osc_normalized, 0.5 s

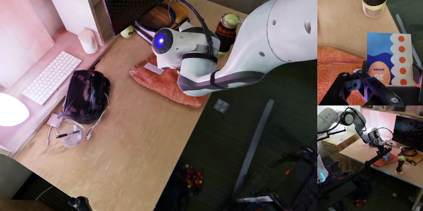R 688 -132 113, -1 -59 -81, -100 2 0, 73. Camera 413 351 804, 32 -32 -89, -69 -72 1

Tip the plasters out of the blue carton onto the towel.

[-0.003, 0.034, -0.025, -0.273, 0.012, -0.011, -0.67]
